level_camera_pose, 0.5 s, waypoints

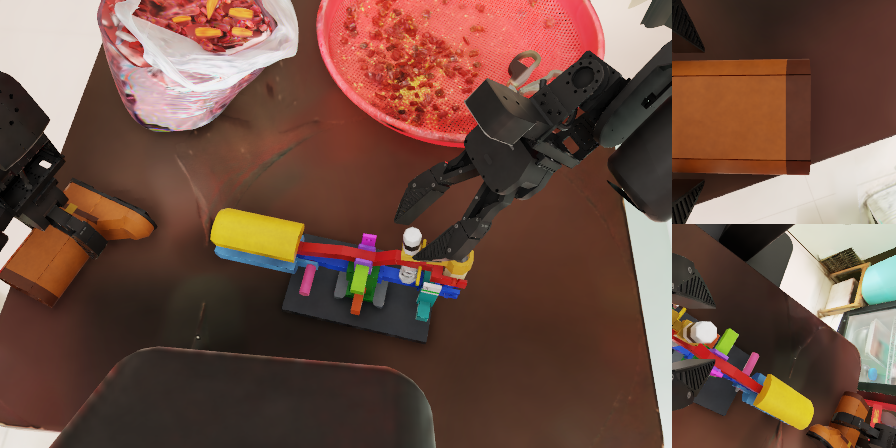R 96 607 290, -60 75 -28, -35 7 93, 49. L -417 807 375, 0 100 1, -90 0 43, 108. Camera 819, 0 89 45, 100 0 0
R524652323440575472465507593049 L396702344500600501410500543108

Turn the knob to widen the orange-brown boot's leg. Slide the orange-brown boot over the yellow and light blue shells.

R524652322440575472465507593009 L396702344501600501410501543076
